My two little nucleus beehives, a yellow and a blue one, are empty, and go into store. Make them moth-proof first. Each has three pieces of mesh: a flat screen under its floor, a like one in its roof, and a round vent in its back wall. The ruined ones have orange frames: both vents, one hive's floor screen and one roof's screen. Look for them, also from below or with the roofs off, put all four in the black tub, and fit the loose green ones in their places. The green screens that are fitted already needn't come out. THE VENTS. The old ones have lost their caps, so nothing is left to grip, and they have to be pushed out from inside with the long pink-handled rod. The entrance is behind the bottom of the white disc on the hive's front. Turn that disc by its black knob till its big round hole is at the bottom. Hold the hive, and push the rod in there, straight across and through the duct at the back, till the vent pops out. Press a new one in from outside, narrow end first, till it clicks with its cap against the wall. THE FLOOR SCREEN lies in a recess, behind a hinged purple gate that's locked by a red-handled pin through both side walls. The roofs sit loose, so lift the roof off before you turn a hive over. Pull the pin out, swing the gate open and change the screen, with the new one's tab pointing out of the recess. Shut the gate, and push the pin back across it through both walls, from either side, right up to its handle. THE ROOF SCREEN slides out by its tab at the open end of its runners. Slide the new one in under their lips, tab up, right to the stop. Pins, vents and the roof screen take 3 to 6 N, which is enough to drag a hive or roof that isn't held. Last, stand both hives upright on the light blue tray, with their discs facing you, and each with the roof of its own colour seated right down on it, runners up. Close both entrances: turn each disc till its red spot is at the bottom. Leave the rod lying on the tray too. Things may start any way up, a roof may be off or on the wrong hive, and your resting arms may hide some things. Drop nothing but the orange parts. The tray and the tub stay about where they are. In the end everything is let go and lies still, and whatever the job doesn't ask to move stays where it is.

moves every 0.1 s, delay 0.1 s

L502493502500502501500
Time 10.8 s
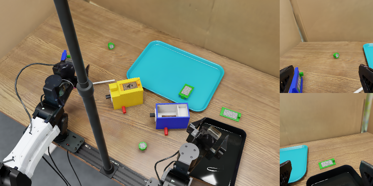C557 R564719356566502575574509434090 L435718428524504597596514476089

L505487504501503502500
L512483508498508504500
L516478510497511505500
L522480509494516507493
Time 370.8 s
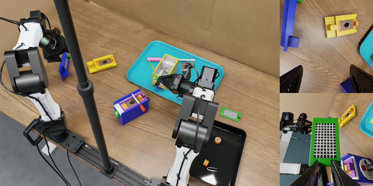C557 R516723410415520549535590525015 L420727445536589527588458520065

R467507507518485485490 L497499507501504499500
R465508508520484484490 L499499506501503498500
R465509507520484484490 L500499506500502498500
R465510507519484484490 L500499506
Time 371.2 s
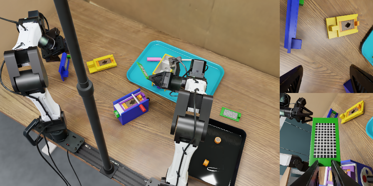C557 R506724412411525538541580543015 L419727445536589527589459518065

R465512507519484484490 L500499506
R465513508519484484490 L500500505
R464514508519484484490 L500500503
R463515508518484484490
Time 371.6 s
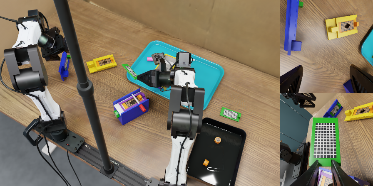C557 R494727415410534527543565563015 L419727446537589526589458517065

R461517507517484485490
R461518507517485485490
R460520507516485485490
R460521507515485485490
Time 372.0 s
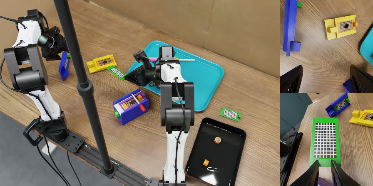C557 R481731418412543519539545580015 L419727446538589526589457516065

R473517504510490489490
R473518504510490489490
R471519505510490488490
R473517504509491490490
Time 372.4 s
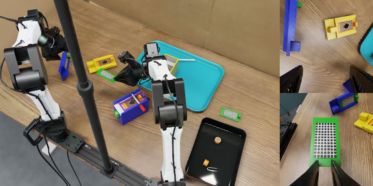C557 R470736421416553514532527591015 L419727446538589526589457516065

R469519502509490490490
R468521504509489489490
R472519505508491490490
R468522503508490490490
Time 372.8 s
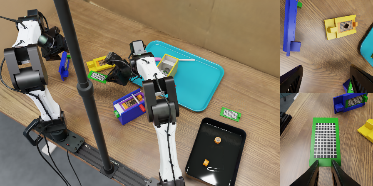C557 R461740423420559511524516596015 L419727446538589526589457516065

R467523504509490489490
R471521504508491490490
R473525504507493491490
R478525506506496493490
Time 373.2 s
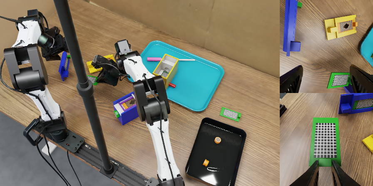C557 R450746425425566508514503599015 L419727446538589526589457516065

R482523506505497495490
R488523501502498496490
R493521497499499497490
R496519496
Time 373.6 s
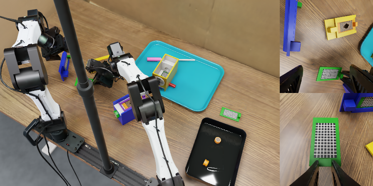C557 R446752426428569509511499599015 L419727446538589526589457516065

R496518495
R497519493497500498490
R497522489495499498490
R498525488494499497490
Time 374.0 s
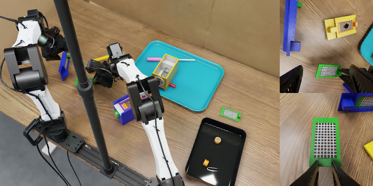C557 R446753428428569511511496599015 L419727446538589526589457516065

R498524488494499498490
R497521490496499498490
R497519492497500499490
R497517492497500499490
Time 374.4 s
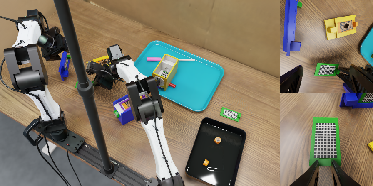C557 R446756428428569510511497599015 L419727446538589526589457516065

R498519489495500498490
R499519488494499498490
R498519488494499498490
R498518488494499498490
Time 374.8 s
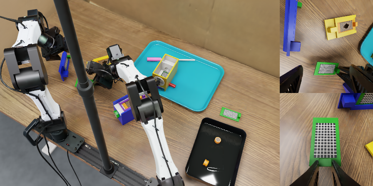C557 R446756428429569511511496599015 L419727446538589526589457516065

R498514489495500499490
R498511490496500499490
R499509492497500499490
R500504497
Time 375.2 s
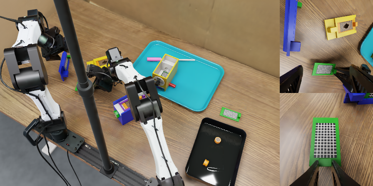C557 R445759426429570508510499599015 L419727446538589526589457516065

hold
hold
hold
hold
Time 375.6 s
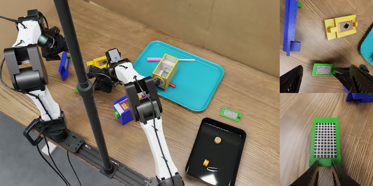C557 R445760425430571507510500599015 L419727446538589526589457516065

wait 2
R504501503
R508504505500502501490
R508508504
R506512501
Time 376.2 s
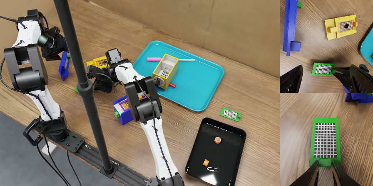C557 R445761425429570508511499599015 L419727446538589526589457516065

R506510501
R506509502
R506510502
R506511502
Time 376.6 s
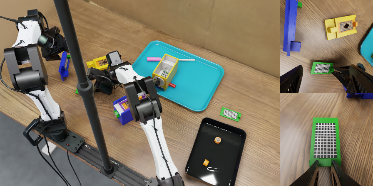C557 R445763425429570508511499599015 L419727446538589526589457516065

R506509502
R506508502
R506506502
R506505503
